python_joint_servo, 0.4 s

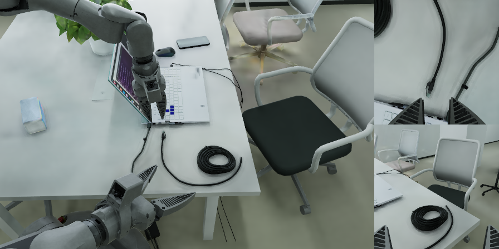R joints -129 4 8 -162 4 -17 5, 329 -267 199, 92 -2 -40, -2 -100 1, 119. L joints -45 16 110 -84 -18 30 -65, 530 -20 124, 5 -5 -100, -83 56 -7, 32. Camera 23 -557 869, 53 42 -73, 62 -79 0
right.servo_j([-2.244, 0.072, 0.142, -2.831, 0.077, -0.299, 0.095])
right.gripper.move(0.119)
left.servo_j([-0.783, 0.283, 1.914, -1.463, -0.316, 0.521, -1.141])
left.gripper.move(0.032)

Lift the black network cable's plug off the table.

left.servo_j([-0.777, 0.125, 2.030, -1.259, -0.290, 0.288, -1.141])
